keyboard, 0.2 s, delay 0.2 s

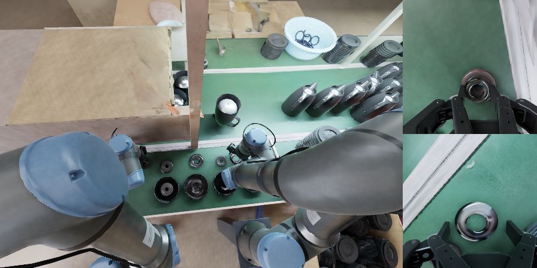R 243 881 243, 0 100 -1, 78 0 -63, 88. L -263 873 206, 0 100 0, 15 0 99, 43. Camera 896, 5 91 40, 100 -5 0

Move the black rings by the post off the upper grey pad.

R> r9 L> r9 x40
